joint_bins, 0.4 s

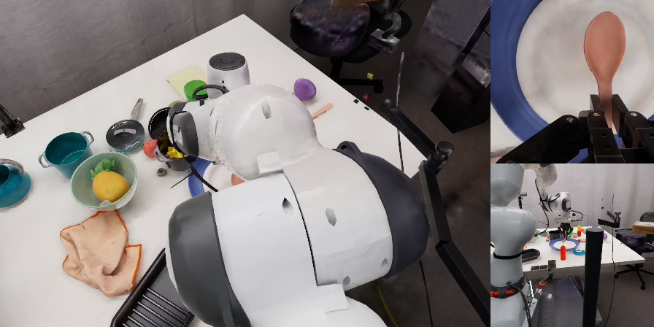R joints -22 29 -4 -107 4 137 -3, 572 -283 76, 0 1 -100, 45 89 1, 14. Camera 142 11 857, 43 -34 -83, -63 -78 -1

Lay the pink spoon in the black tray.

138 115 126 107 128 133 149 0
